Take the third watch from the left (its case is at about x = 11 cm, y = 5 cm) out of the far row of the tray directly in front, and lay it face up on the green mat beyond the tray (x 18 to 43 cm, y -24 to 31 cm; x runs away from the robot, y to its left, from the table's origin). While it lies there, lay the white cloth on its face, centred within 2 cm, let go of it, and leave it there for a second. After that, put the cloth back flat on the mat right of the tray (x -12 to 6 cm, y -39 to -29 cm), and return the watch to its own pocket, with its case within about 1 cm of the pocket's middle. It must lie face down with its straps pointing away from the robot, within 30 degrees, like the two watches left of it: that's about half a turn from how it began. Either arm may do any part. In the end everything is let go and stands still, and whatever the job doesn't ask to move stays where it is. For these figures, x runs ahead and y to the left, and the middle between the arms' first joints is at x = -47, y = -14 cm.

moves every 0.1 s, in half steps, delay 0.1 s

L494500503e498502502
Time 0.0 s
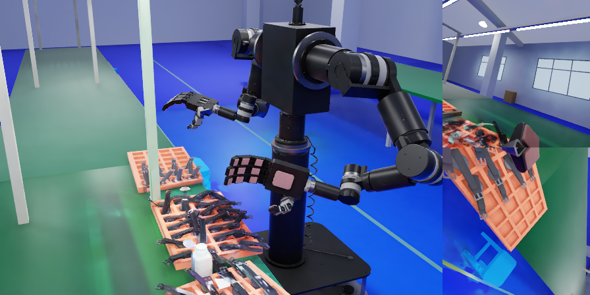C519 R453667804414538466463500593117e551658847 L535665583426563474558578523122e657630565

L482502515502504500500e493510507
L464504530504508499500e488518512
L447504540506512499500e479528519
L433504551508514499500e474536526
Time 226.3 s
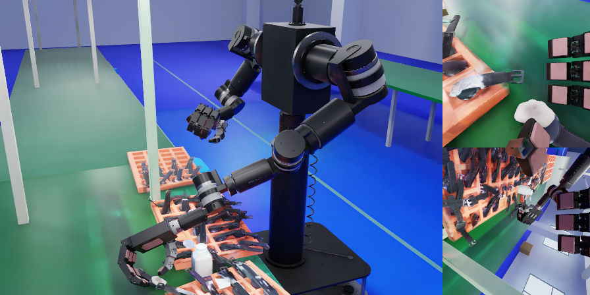C519 R482659721560518422433458439066e516655852 L443723558481596523563494578050e554634600

hold
hold
hold
hold
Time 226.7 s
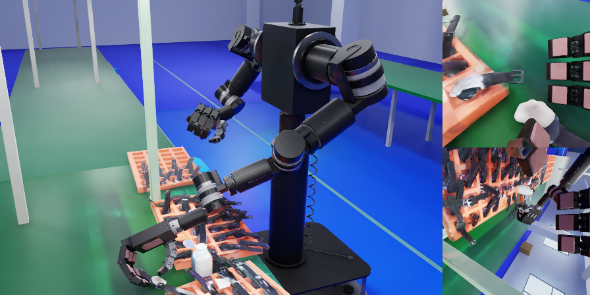C519 R482659721560518422433458439066e516655852 L443723558481596523563494578050e554634600

hold
hold
hold
hold
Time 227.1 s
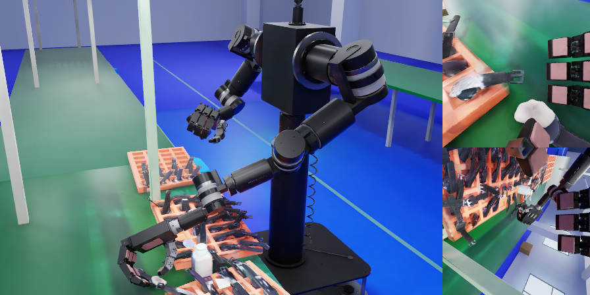C519 R482659721560518422433458439066e516655852 L443723558481596523563494578050e554635600

L506502497502498500500
L511504494504498497500
L511504494
L507504495
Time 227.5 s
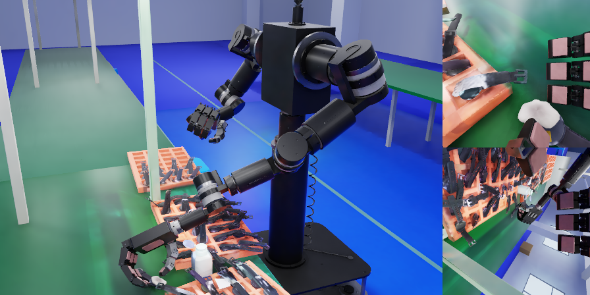C519 R482659721560518422433458439066e516655852 L445724557482595524562492578050e554635600

L507504495
L507504495
L506504497
L500504498500498500495
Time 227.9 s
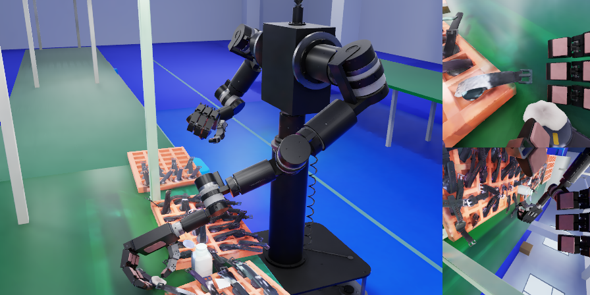C519 R482659721560518422433458439066e516655852 L446725556482595524562492578050e556636599

L497504496500498500495
L497502496
L498500498500500500494
L498500500500500500495
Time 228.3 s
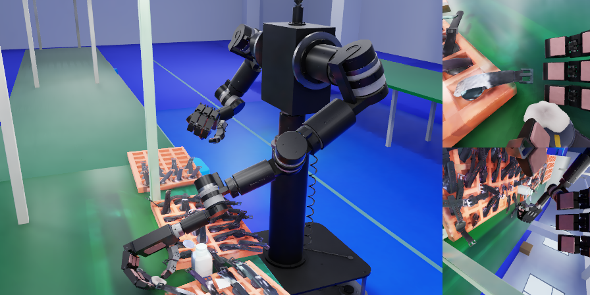C519 R482659721560518422433458439066e516655852 L446725555482595524561492579039e555635598

hold
hold
hold
hold
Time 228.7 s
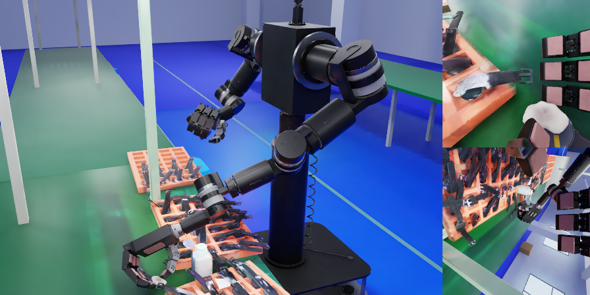C519 R482659721560518422433458439066e516655852 L446725555482595524561492579039e555635598

L500500500500500500495
L500500500500500500495
hold
hold
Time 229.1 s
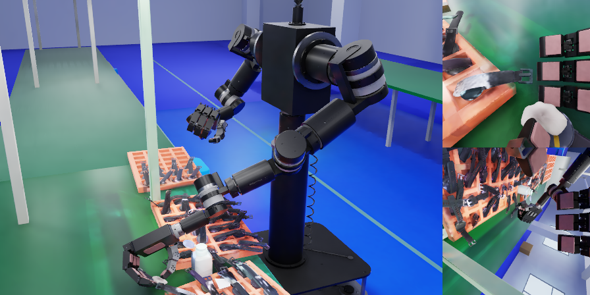C519 R482659721560518422433458439066e516655852 L446725555482595524561492579034e555635598

hold
hold
L498500498500500500494
L495500497500500500494
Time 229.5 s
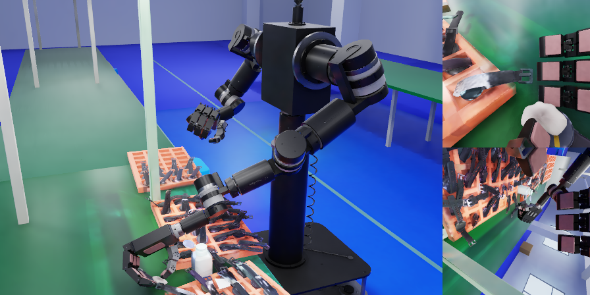C519 R482659721560518422433458439066e516655852 L446726555482595524561492579027e554635598

L493498497
L496498499
L496498501
hold
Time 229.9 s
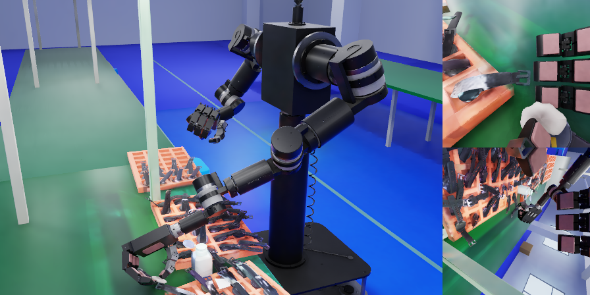C519 R482659721560518422433458439066e516655852 L445725555482595524561492579028e553633598

L496500503
L496500503
L496498501
L496498501
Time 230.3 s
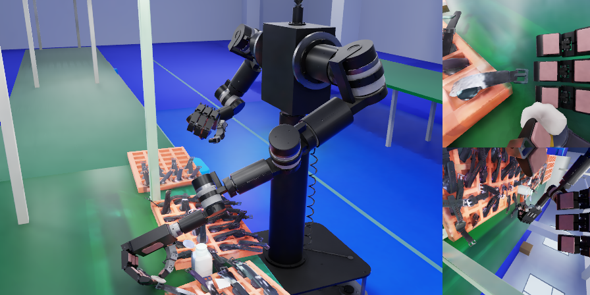C519 R482659721560518422433458439066e516655852 L444725556482595524561492579028e552633598

L496498503
L496500503
L496500501
L496498501
